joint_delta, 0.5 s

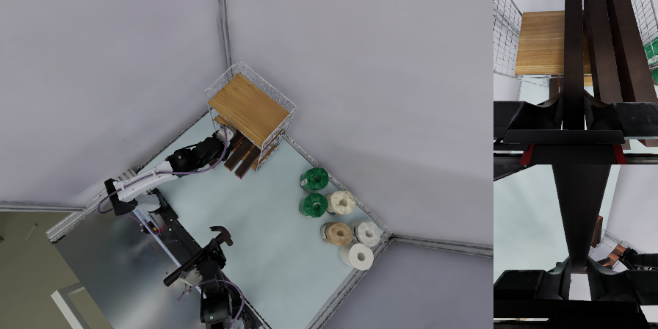R joints 64 66 68 -51 -13 -104, 137 -11 241, 8 67 -74, 9 74 67, 29. L joints -12 87 84 -31 -17 -9, 432 264 268, 84 12 -53, 13 -99 -1, 33. Camera 295 -15 1124, 16 19 -97, 77 -64 0

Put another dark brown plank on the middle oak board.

R500500500500500500471 L500499504497503498515
